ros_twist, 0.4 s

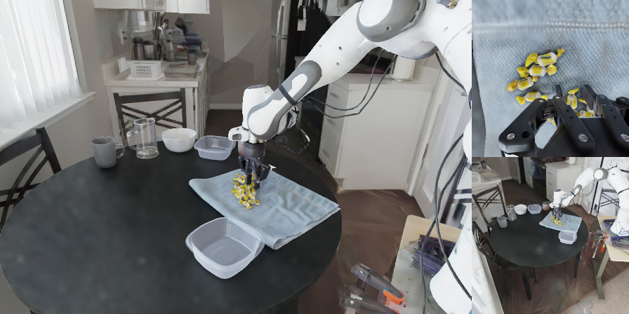R 617 -240 23, 0 -1 -100, -97 26 0, 38. Camera 152 589 550, 50 -76 -41, -83 -55 2

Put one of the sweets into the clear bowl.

twist: {linear: {x: 0.000, y: 0.000, z: 0.001}, angular: {x: 0.00, y: 0.00, z: 0.00}}
gripper: {position: 0.038}
